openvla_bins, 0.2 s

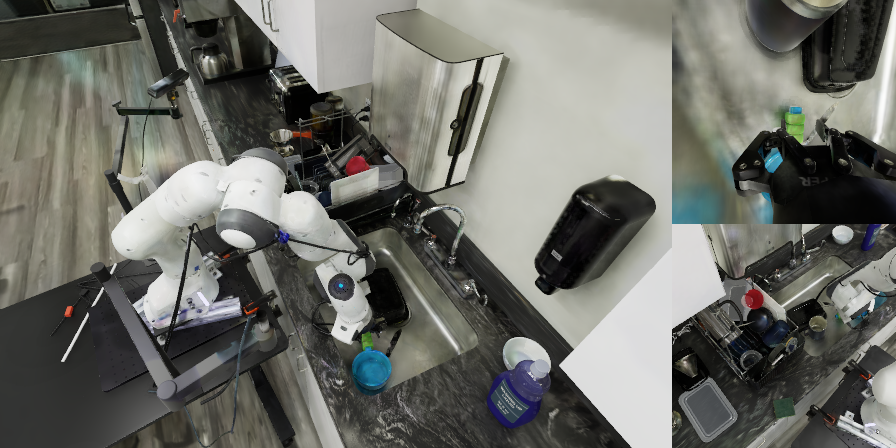R 106 362 1225, 27 60 75, 94 -33 -7, 57. Camera 1172, 0 -70 -71

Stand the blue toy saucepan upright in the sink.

126 131 131 128 128 128 163
